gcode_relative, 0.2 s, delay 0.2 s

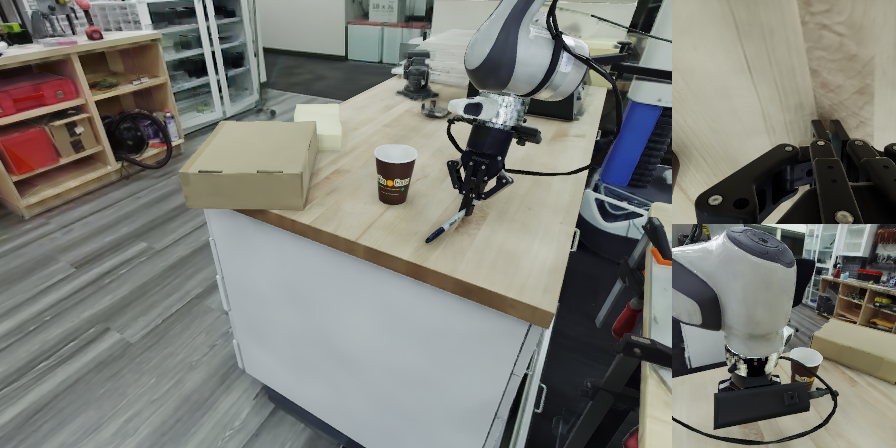R 445 -63 21, 5 29 -96, -98 21 1, 9. Camera 286 629 434, 47 -68 -56, -83 -56 -2

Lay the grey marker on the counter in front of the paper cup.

G91 G1 X0.0 Y-0.4 Z-0.1 A0.0 B0.0 C0.0 S0.0
